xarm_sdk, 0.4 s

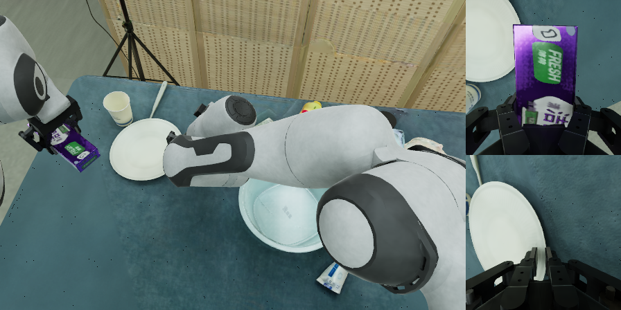R 579 247 34, 14 51 -85, -21 -82 -53, 11. L 521 500 146, 0 0 -100, -86 50 0, 58. Camera 90 34 847, 53 7 -84, 13 -99 0
right.set_servo_cartesian([578.7, 246.6, 33.7, -147.8, -0.2, -14.8])
right.set_gripper_position(106)
left.set_servo_cartesian([520.8, 499.8, 145.8, 180.0, -0.2, -120.2])
left.set_gripper_position(581)

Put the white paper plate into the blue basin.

right.set_servo_cartesian([576.8, 243.8, 34.2, -148.0, -0.2, -14.7])
right.set_gripper_position(0)
left.set_servo_cartesian([520.9, 499.8, 145.9, 180.0, -0.2, -120.2])
left.set_gripper_position(180)
